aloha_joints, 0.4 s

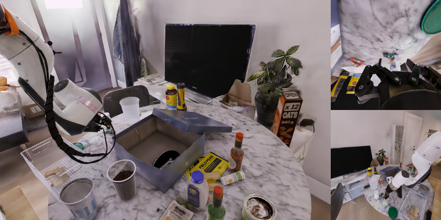R joints 55 46 -29 -117 -55 198 67, 534 374 72, 43 24 -87, -49 87 0, 87. Camera 160 -420 578, 66 59 -47, 64 -77 -7
[0.953, 0.796, -0.511, -2.045, -0.965, 3.462, 1.167, 0.99]

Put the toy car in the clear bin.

[0.941, 0.862, -0.503, -1.973, -0.941, 3.466, 1.173, 0.99]
